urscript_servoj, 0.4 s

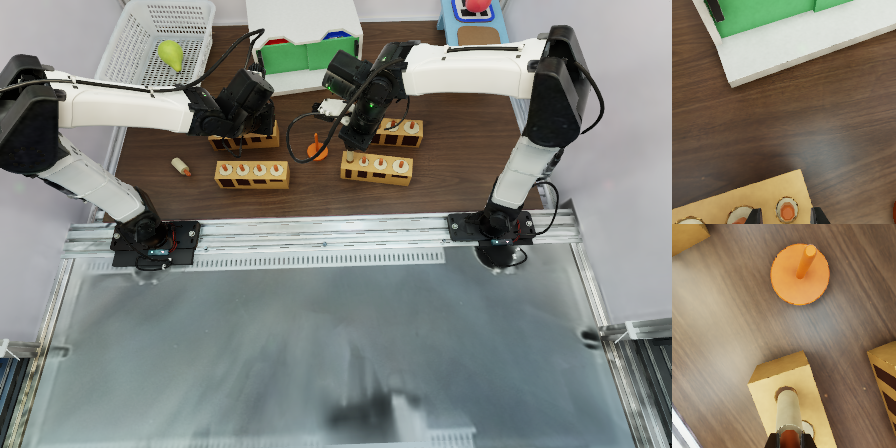R joints 62 99 78 -54 -1 0, 175 -71 112, 11 22 -97, 88 -47 0, 9. L joints -57 87 48 -14 -31 -32, 276 142 108, 72 -16 -68, -22 -97 -1, 23. Camera -291 -23 746, 39 -1 -92, -3 -100 0
servoj([1.0801, 1.7331, 1.3561, -0.9399, -0.0150, 0.0039]) # right
rq_move(229) # right
servoj([-0.9903, 1.5156, 0.8464, -0.2457, -0.5418, -0.5661]) # left
rq_move(189) # left

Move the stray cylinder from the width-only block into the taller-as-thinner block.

servoj([1.0807, 1.7393, 1.3525, -0.9335, -0.0186, 0.0113]) # right
rq_move(255) # right
rq_move(187) # left
